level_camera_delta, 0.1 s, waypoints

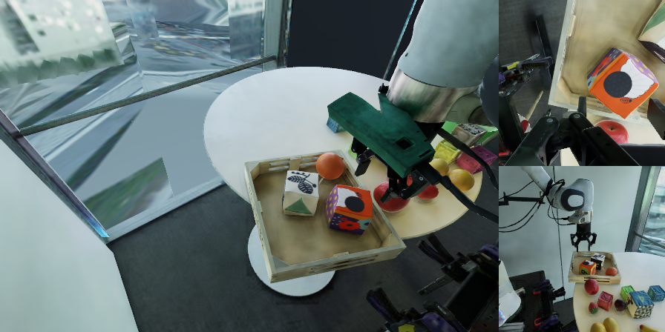R 228 341 280, 2 100 0, -40 1 91, 62. Camera 518, 0 72 69, 100 0 0

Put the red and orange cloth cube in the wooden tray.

R497515508499436502526
